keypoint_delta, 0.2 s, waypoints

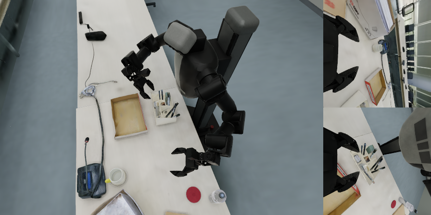R -69 1023 741, 56 81 -18, -29 -1 -96, 77. L 46 994 249, -82 57 8, 10 0 99, 92. Camera 1208, 0 85 53, 100 0 0

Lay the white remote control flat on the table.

R506500448483497537534499540
